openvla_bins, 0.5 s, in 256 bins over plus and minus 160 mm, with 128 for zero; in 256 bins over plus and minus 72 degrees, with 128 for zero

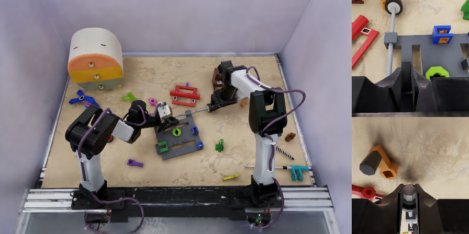R 181 -48 1098, -4 44 90, 28 87 -41, 18. L -6 17 1034, 92 -12 37, 28 87 -41, 14. Camera 966, 0 -49 -87

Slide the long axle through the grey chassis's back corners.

118 131 126 128 128 128 0 128 128 128 128 128 128 0
